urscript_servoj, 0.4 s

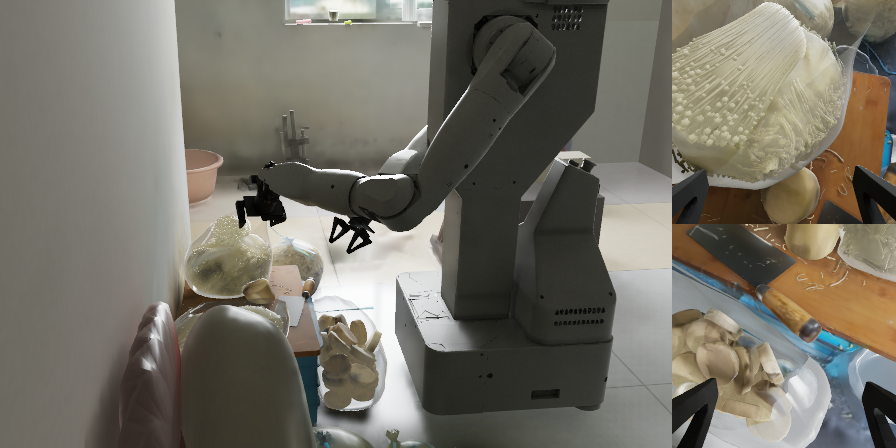R joints 22 -50 30 113 -36 -18 -12, 363 -194 122, 65 35 -67, 49 -87 1, 89. L joints 41 18 -65 -78 14 41 30, 611 -134 218, 26 -56 -79, -95 -29 -11, 89. Camera 552 1806 921, -8 -94 -34, -100 9 0
servoj([0.3898, -0.8794, 0.5312, 1.9666, -0.6278, -0.3071, -0.2148]) # right
rq_move(3) # right
servoj([0.7115, 0.3217, -1.1258, -1.3692, 0.2496, 0.7130, 0.5174]) # left
rq_move(2) # left

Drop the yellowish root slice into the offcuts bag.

rq_move(1) # right
servoj([0.4930, 0.3484, -0.9409, -1.4364, 0.3916, 0.7403, 0.3585]) # left
rq_move(0) # left
